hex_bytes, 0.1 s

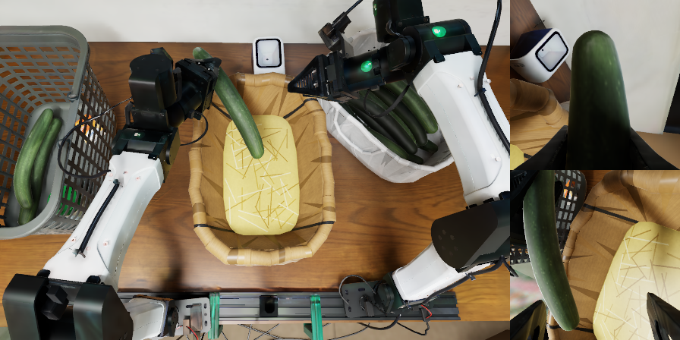R 94 491 333, -81 58 8, 56 74 36, 61. L -74 509 388, 43 35 83, 28 -93 24, 33. Camera 789, 1 94 33, 100 -2 0

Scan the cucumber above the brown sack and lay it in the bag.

7F47EF82B81E8118135E979D80585575E7F979AFFF
